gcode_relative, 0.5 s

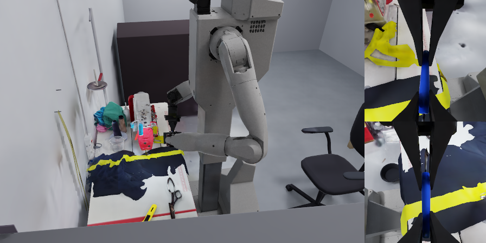R 240 -49 146, 12 73 -68, 99 -16 0, 8. L 248 3 137, -11 -82 -56, -99 13 1, 11. Base. Camera 424 1340 1170, -14 -81 -56, -98 17 0

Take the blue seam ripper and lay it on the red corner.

T1 G91 G1 X1.2 Y0.3 Z0.3 A0.0 B-0.2 C-0.1 S38.1
T2 G91 G1 X0.0 Y0.0 Z0.0 A0.0 B0.0 C0.0 S0.0
